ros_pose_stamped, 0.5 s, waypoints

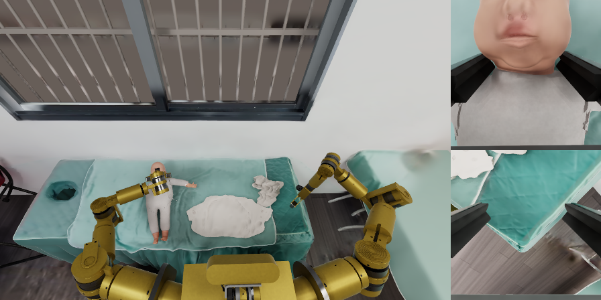R 418 -404 152, 7 5 -100, 64 -77 0, 90. L 636 446 100, 48 25 -84, 27 -95 -13, 80. Camera -87 47 1286, 62 -3 -78, -3 -100 1
right_pose: {position: {x: 0.4183, y: -0.4042, z: 0.1518}, orientation: {x: -0.940, y: -0.338, z: -0.040, w: 0.014}}
right_gripper: {position: 0.0899}
left_pose: {position: {x: 0.6358, y: 0.4458, z: 0.1003}, orientation: {x: -0.953, y: -0.115, z: -0.262, w: 0.099}}
left_gripper: {position: 0.0798}

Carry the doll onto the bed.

right_pose: {position: {x: 0.4183, y: -0.4041, z: 0.1519}, orientation: {x: -0.940, y: -0.338, z: -0.040, w: 0.014}}
right_gripper: {position: 0.0909}
left_pose: {position: {x: 0.6290, y: 0.4433, z: 0.1788}, orientation: {x: -0.916, y: -0.118, z: -0.368, w: 0.107}}
left_gripper: {position: 0.0385}
